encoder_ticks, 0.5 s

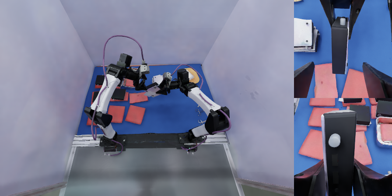R joints 20 85 67 -13 -66 -28, 300 -42 253, 2 98 -21, 100 -2 -1, 32. L joints -25 100 118 -70 50 46, 305 39 335, 3 -86 -51, -100 -2 -2, 78. Camera -140 45 955, 47 -1 -88, -4 -100 0
2273,3017,2812,1899,1296,1724,32,1766,3188,3395,1247,2615,2575,78

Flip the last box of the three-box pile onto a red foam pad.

2278,3024,2823,1895,1301,1718,16,1764,3198,3392,1233,2627,2583,78
